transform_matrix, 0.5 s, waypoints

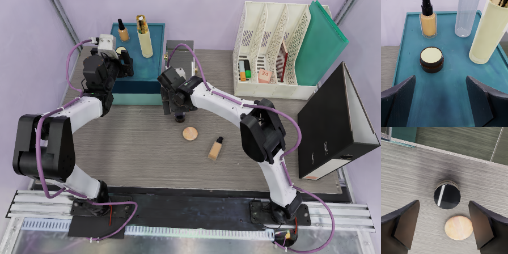R 367 63 71, 51 16 -85, 26 -97 -3, 73. L 489 280 209, 99 -7 -9, -7 -100 2, 70. Camera -128 7 834, 48 1 -88, 4 -100 1
right matrix: 0.823 0.255 0.507 0.367 0.201 -0.966 0.160 0.063 0.531 -0.030 -0.847 0.071; gripper: 0.073
left matrix: 0.090 -0.065 0.994 0.489 0.015 -0.998 -0.067 0.280 0.996 0.020 -0.089 0.209; gripper: 0.070

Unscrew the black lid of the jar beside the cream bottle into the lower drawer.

right matrix: 0.830 0.254 0.496 0.369 0.214 -0.967 0.138 0.059 0.515 -0.009 -0.857 0.042; gripper: 0.074
